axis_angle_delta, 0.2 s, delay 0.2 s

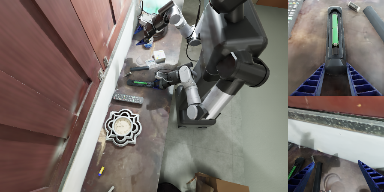R 446 -212 215, 83 14 -54, 15 -99 -2, 103. L 314 42 15, 74 -9 -66, -11 -99 1, 49. Camera 381 541 964, 1 -39 -92, -100 -1 0

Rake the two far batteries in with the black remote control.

left position: 2.6 -1.0 -0.6; rotation: -0.05 -0.97 0.24 16.7; gripper: 4.6
